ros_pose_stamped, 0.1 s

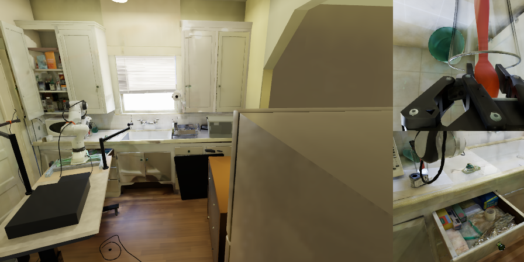R 758 29 334, 81 3 -59, -3 100 2, 30. Camera -2189 -565 1070, 90 -33 -30, -35 -94 0
pose: {position: {x: 0.7581, y: 0.0292, z: 0.3340}, orientation: {x: -0.007, y: 0.890, z: 0.016, w: 0.455}}
gripper: {position: 0.0299}

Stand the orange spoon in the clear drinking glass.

pose: {position: {x: 0.7600, y: 0.0292, z: 0.3316}, orientation: {x: -0.016, y: 0.890, z: 0.009, w: 0.455}}
gripper: {position: 0.0476}
